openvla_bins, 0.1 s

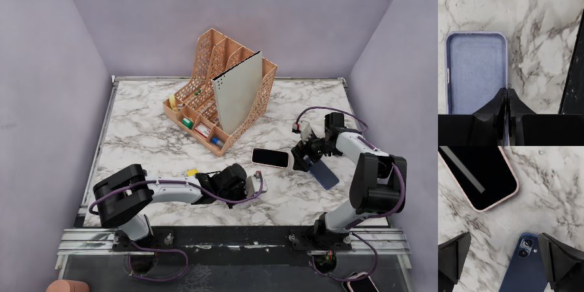R 319 50 1019, -49 17 86, 63 -61 48, 84. L 88 189 940, 68 24 69, 20 85 -49, 1. Camera 958, 1 -50 -87

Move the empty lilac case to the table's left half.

125 128 128 130 124 127 254 121 124 129 128 127 126 0
